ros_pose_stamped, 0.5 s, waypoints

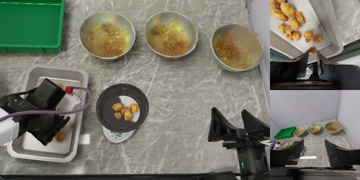R 175 -290 278, 100 2 4, 3 -97 -26, 82. L 172 189 54, 11 -11 -99, -66 -75 1, 29. Camera 3 -10 848, 37 -8 -93, -2 -100 8
right_pose: {position: {x: 0.1745, y: -0.2905, z: 0.2776}, orientation: {x: -0.688, y: 0.082, z: -0.714, w: 0.100}}
right_gripper: {position: 0.0822}
left_pose: {position: {x: 0.1719, y: 0.1890, z: 0.0540}, orientation: {x: 0.932, y: -0.353, z: 0.071, w: 0.030}}
left_gripper: {position: 0.0287}

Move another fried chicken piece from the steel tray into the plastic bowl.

right_pose: {position: {x: 0.1745, y: -0.2905, z: 0.2779}, orientation: {x: -0.688, y: 0.082, z: -0.714, w: 0.100}}
left_pose: {position: {x: 0.1709, y: 0.1894, z: 0.0652}, orientation: {x: 0.932, y: -0.354, z: 0.070, w: 0.028}}
left_gripper: {position: 0.0268}
